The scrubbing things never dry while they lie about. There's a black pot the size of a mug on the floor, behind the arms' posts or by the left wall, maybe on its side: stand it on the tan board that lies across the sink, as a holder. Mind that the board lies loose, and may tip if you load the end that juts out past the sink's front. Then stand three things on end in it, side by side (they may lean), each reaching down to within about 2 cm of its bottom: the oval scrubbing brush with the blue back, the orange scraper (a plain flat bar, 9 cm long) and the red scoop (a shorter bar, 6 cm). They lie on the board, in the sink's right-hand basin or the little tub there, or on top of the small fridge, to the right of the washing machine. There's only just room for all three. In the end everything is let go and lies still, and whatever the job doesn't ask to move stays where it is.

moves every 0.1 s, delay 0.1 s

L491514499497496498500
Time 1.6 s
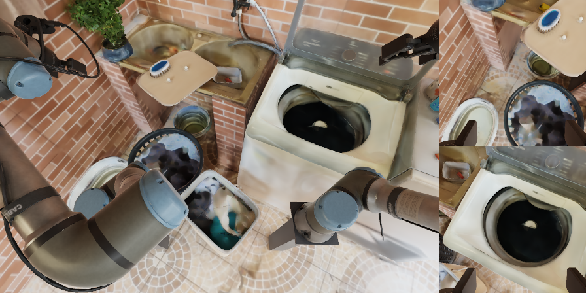C561 R601598364501588547600500499088 L377634395500588548600501498087

L482527498494492496500
L470547494490487493490
L466555492489485491490
L462564487487482490484
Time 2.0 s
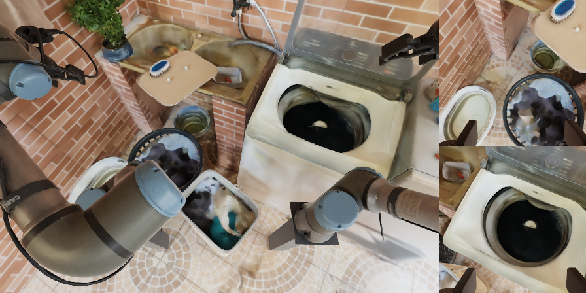C561 R601598364501588547600500499088 L368648394501592539599494512077

L462565485487481490493
L463568482486480490487
L464568480486480490493
L464568478486480490487
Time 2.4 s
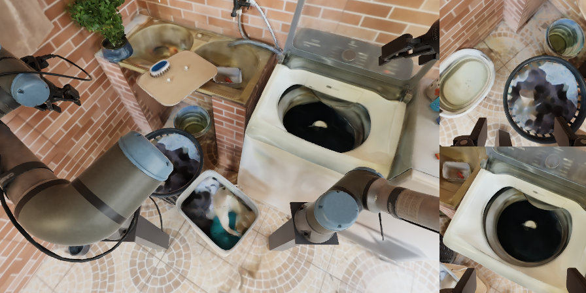C561 R601598364501588547600500499088 L354673388505597523591486538064

L464567477487480490493
L465566476488480490487
L465566475488480490494
L465566474488479491489
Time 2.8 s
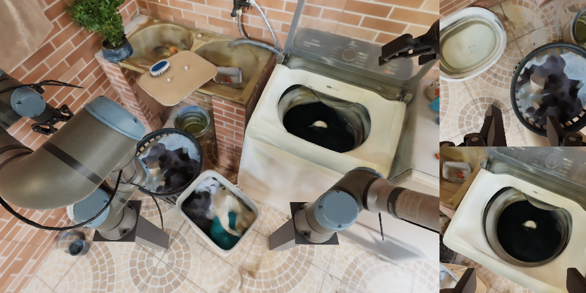C561 R601598364501588547600500499088 L341697379513599509576484562050

L465567473488479491495
L466566472490479492495
L467566471490479492500
L468565471491479493500
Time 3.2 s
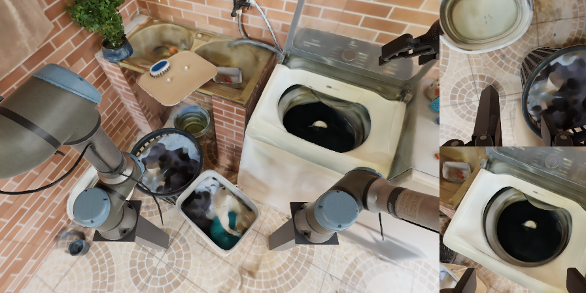C561 R601598364501588547600500499088 L326724368524597499552488585045

L468566470491479493500
L469566469493479494500
L470566468493479494500
L471566467493479495500
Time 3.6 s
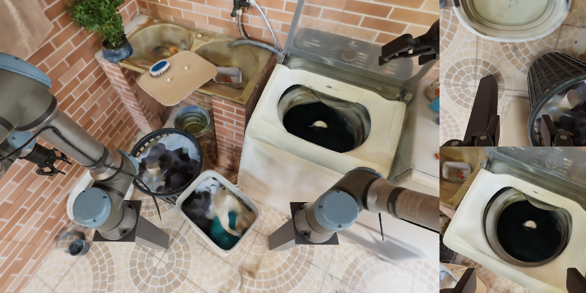C561 R601598364501588547600500499088 L316746358531595497530493595046

L472566467493479496500
L473566466494478497500
L473566466494478498500
L474566465494478499500
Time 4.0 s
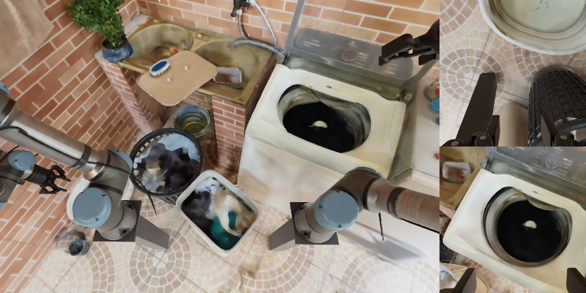C561 R601598364501588547600500499088 L306770346536593499502500600046

L474566465494478500500
L475566464495478500500
L474566464495479501500
L474566464495479502500
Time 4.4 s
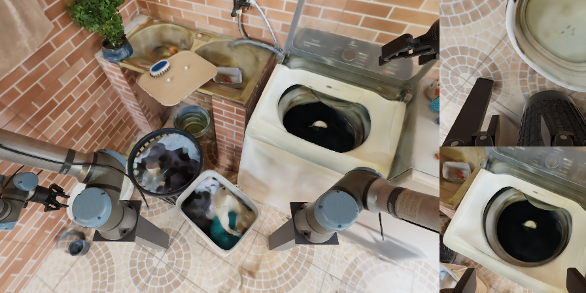C561 R601598364501588547600500499088 L296795333535594502474507596046

L474566465495479503500
L474567465496479504500
L473567466496480504500
L474568467496480505500
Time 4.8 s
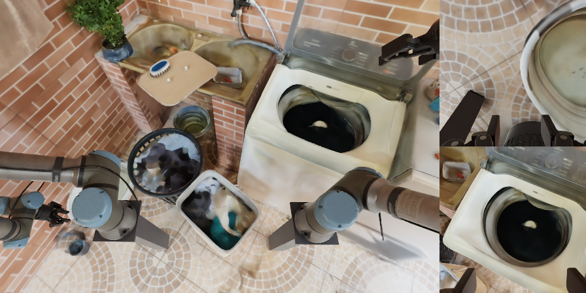C561 R601598364501588547600500499088 L284822319528596506447511584046

L474568468495480506500
L475569469495480507500
L475569469496481507500
L477571470496482508500
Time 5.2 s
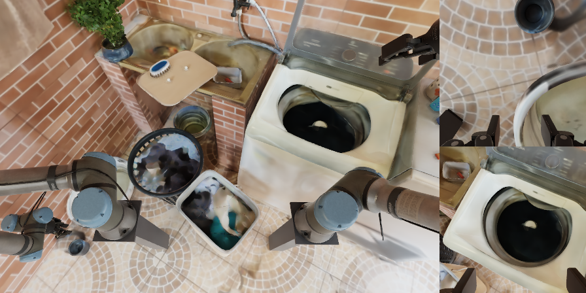C561 R601598364501588547600500499088 L275844309519598506429510569046

L479572472496482509500
L483573474496481509500
L485572475497481509500
L491567478497483509500
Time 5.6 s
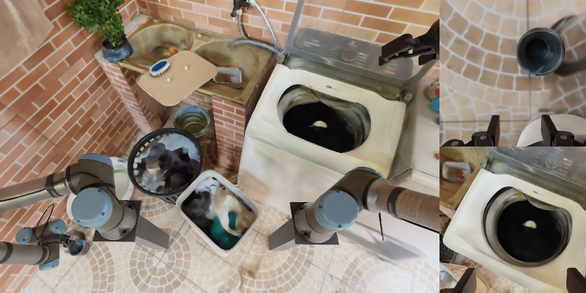C561 R601598364501588547600500499088 L267874297505600504412502548046

L494561482497485509500
L499544488498489507500
L500531492499492505500
L501514497500496502500
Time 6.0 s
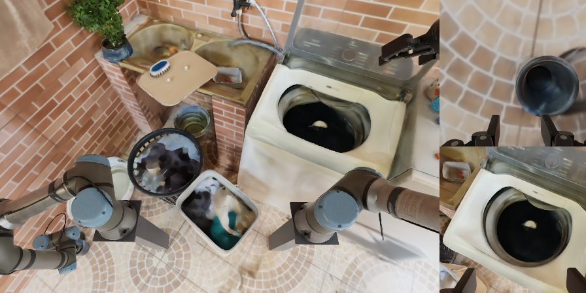C561 R601598364501588547600500499088 L266889293496600501407496535046

L500506499
hold
hold
hold
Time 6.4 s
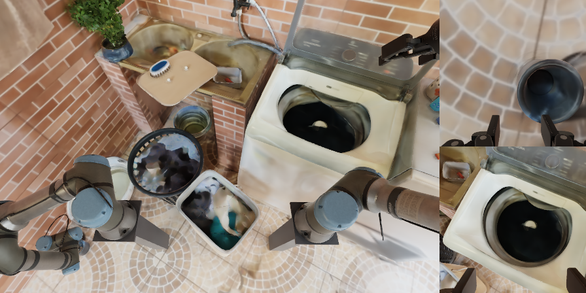C561 R601598364501588547600500499088 L266890293496600502406496535046

L498506499
L496512497
L496521497
L497524497499500499500
L497526497
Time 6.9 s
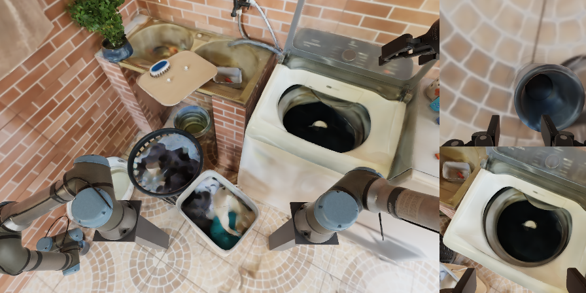C561 R601598364501588547600500499088 L264897291496600501406496534046

L497526497
L499525499
L500524499
L501522500
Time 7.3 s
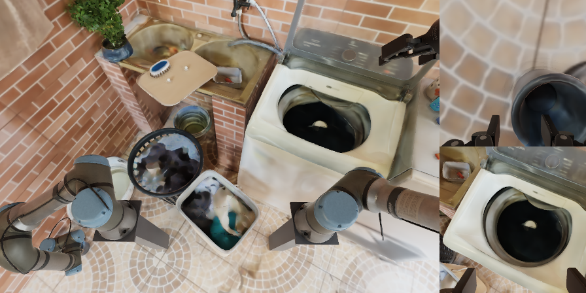C561 R601598364501588547600500499088 L263905291496600501406496534046

L501520500
L502516501
L502513501
L502509501
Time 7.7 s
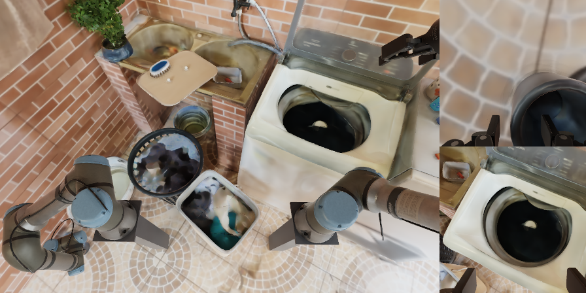C561 R601598364501588547600500499088 L262911291496600501406496534046

L502507501
L502504501500500500460
L502502501500500500460
L502501501500500500460
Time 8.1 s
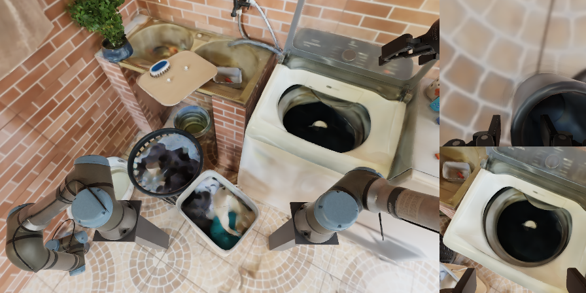C561 R601598364501588547600500499088 L262912291496600501406496534019

L502501501500500500474
L501501500500500500487
L501501500500500500488
L502501501500500500488
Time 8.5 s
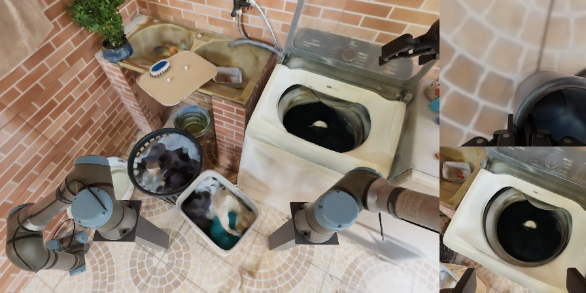C561 R601598364501588547600500499088 L262912291496600500406496534012

L502501501
L502501501
L502501501
L502501501
L502494500
L501486500
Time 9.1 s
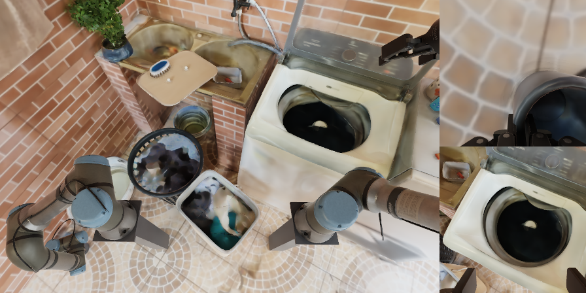C561 R601598364501588547600500499088 L263912291496600500406496534012

L499473500
L495464498
L494453497499501499490
L493445495498502497490
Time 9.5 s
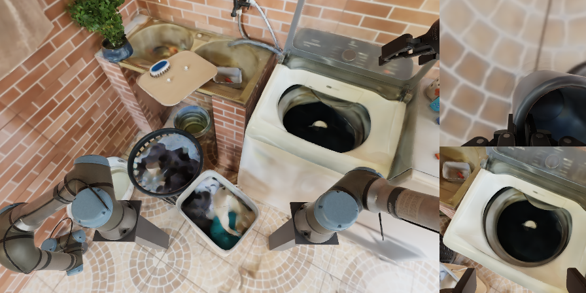C561 R601598364501588547600500499088 L263901291497600501406497534012

L492434494498503495490
L494428495497504494490
L497423498497505492490
L501422501497506491490
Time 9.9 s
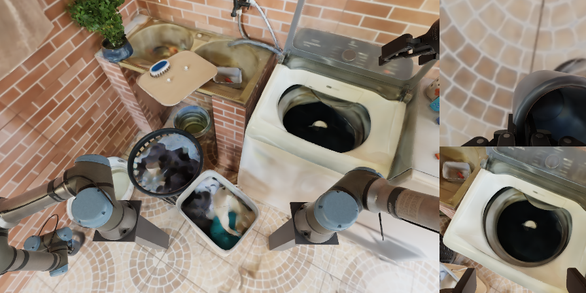C561 R601598364501588547600500499088 L262876289505600497408506539012

L507422507498506491490
L512423512498507491490
L518426520498508491490
L521429525499509490490
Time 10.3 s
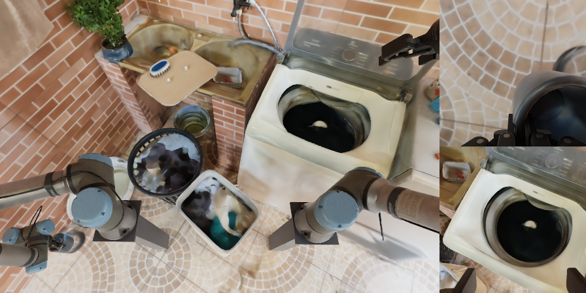C561 R601598364501588547600500499088 L267848294517598494413518546012

L525433532500510490490
L527436535500511490490
L531440540501511491490
L533443542501511491490
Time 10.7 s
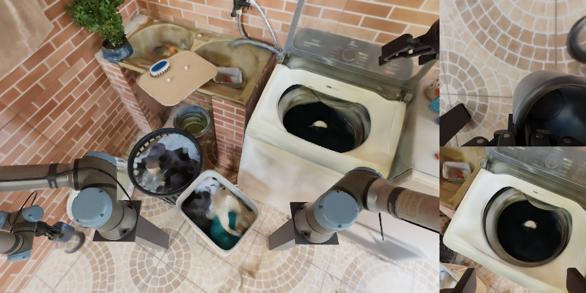C561 R601598364501588547600500499088 L278824306529595491423529557012

L534446545502512492490
L535448547502513492490
L537451549502513493490
L537453550502513493490
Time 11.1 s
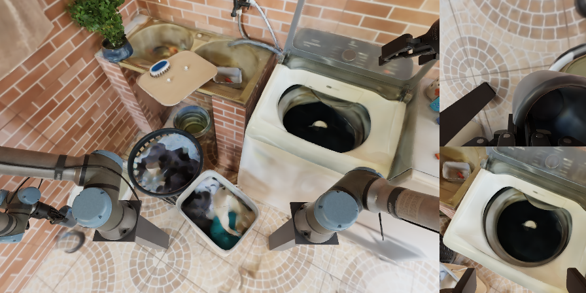C561 R601598364501588547600500499088 L292805323538592488437536569012

L538454550502514493490
L538454550503514493490
L539454551503514494490
L539455551503514496490
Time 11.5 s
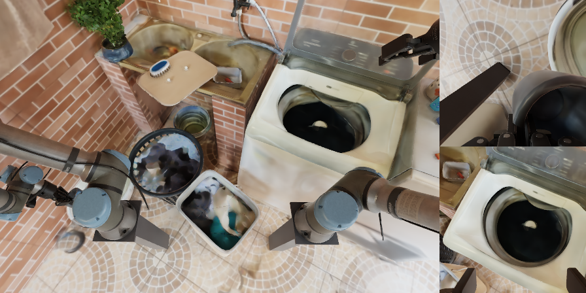C561 R601598364501588547600500499088 L307789341544588483454538580012

L539455551503515497490
L539456551503515497490
L539455551503515498490
L540455550503515499490
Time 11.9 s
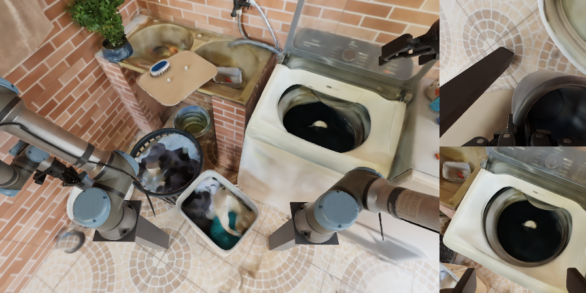C561 R601598364501588547600500499088 L322773360544587478471537588012

L540454550504515500490
L539455550505515501490
L538454550506515502490
L539453549506515503490
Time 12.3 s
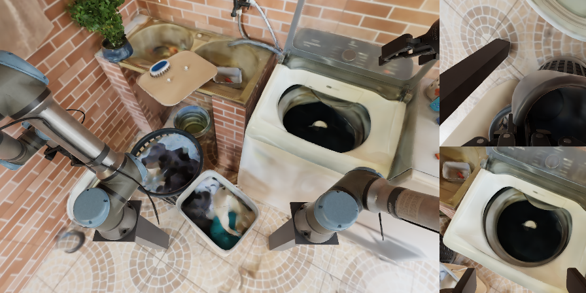C561 R601598364501588547600500499088 L337756378539589475489532594012

L539452548507515503490
L540452548507514504490
L540452548508514504490
L541452548508514505490
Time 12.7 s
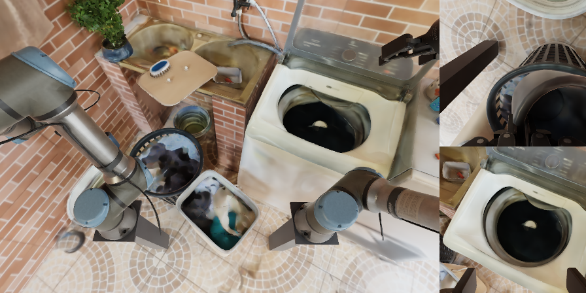C561 R601598364501588547600500499088 L353739395530592476506524597012

L541451546509515505490
L542451545509514505490
L542451545509514504490
L543452545509514504490
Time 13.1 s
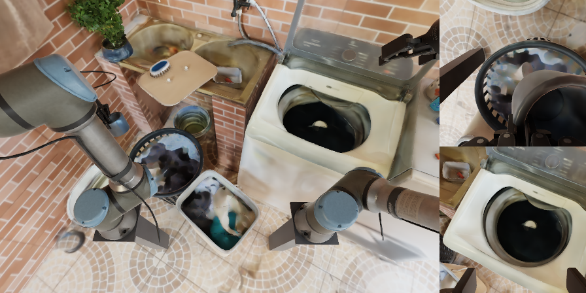C561 R601598364501588547600500499088 L370719414520596482525513596012

L545453545510514504490
L546453545510514504490
L548456546509514504490
L549459547509514504490
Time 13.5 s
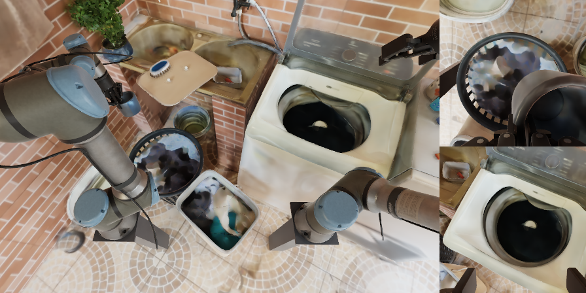C561 R601598364501588547600500499088 L385704428514599490539504592012

L551466549508514503490
L551470550507513503490
L554478551506513503490
L556484550506513503490
